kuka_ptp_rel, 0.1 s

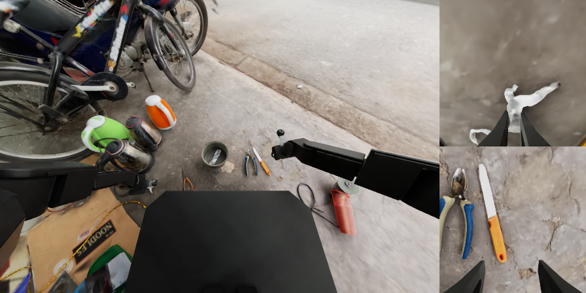R joints -34 45 75 -85 -69 -29 42, 507 -280 150, 25 4 -97, 19 -98 1, 50. L joints 35 -47 -105 48 16 -23 -2, 360 459 14, 1 0 -100, -100 -8 -1, 11. Torso joints 329. Base. Camera 217 24 752, 49 1 -87, 0 -100 -1

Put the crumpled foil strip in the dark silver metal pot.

R: GRIP(50.2)
L: PTP_REL {A1 0.00, A2 0.00, A3 0.00, A4 0.00, A5 0.00, A6 0.00, A7 0.07}
L: GRIP(1.7)
